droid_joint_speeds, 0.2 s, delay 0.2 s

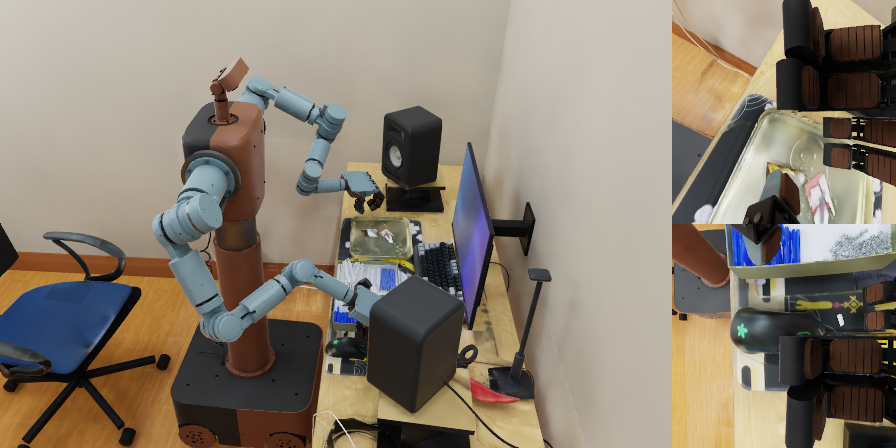R joints 120 -72 40 95 -10 -65 -123, 449 -318 69, -47 15 -87, -77 41 49, 101, tips -76 -57 119, -104 -170 115, -81 -184 110, -14 -82 62, 5 -92 53. L joints -155 -97 16 84 1 -125 81, 415 269 88, -18 7 -98, 61 79 -6, 39, tips -73 77 106, -76 126 112, -53 136 111, -12 82 60, 8 92 54. Camera 495 -1561 1272, -9 82 -56, 99 10 0

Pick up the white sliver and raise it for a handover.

[-0.04, -0.36, -0.08, -0.31, -0.48, -0.33, 0.44, 0.30, 0.000, 0.000, 0.000, 0.000, 0.000, 0.000, 0.000, 0.000, 0.000, 0.000, 0.000, 0.000, 0.000, 0.000, 0.000, 0.00, 0.00, 0.00, 0.00, 0.00, 0.00, 0.00, 0.71, 0.000, 0.000, 0.000, 0.000, 0.000, 0.000, 0.000, 0.000, 0.000, 0.000, 0.000, 0.000, 0.000, 0.000, 0.000]
